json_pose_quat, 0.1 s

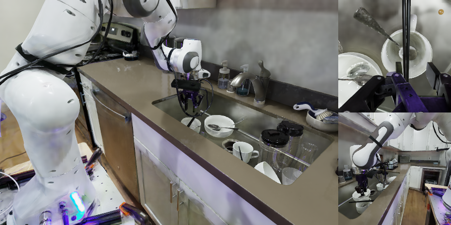R 634 172 -20, 1 0 -100, -42 91 -1, 40. Camera -17 -506 467, 53 70 -48, 79 -61 -1
{"arm": {"position": [0.634, 0.172, -0.020], "rotation": [0.005, -0.214, 0.977, -0.002], "gripper": 0.040}}

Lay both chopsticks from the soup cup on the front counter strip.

{"arm": {"position": [0.648, 0.177, -0.035], "rotation": [0.000, -0.244, 0.970, -0.001]}}
